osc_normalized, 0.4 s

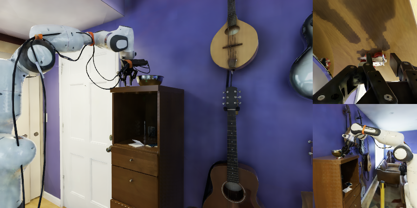R 628 22 405, 39 33 -86, -86 45 -21, 32. Camera -153 -718 287, 84 55 -1, 55 -84 1

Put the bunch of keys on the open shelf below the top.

[-0.004, 0.001, 0.000, 0.000, 0.000, 0.000, 0.23]
